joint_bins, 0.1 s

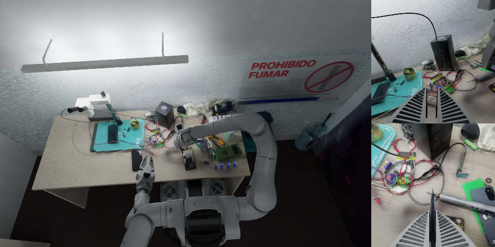R joints 29 -16 -123 -111 162 -7 -49, 489 88 119, 35 18 -92, 33 -94 -6, 8. L joints 159 22 -19 -166 -13 27 10, 370 271 184, 93 -2 -37, -13 -95 -28, 18. Camera -146 49 1367, 53 -1 -85, -6 -100 -2

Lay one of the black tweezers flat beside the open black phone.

127 130 128 128 128 129 128 10 128 128 128 128 128 128 128 38
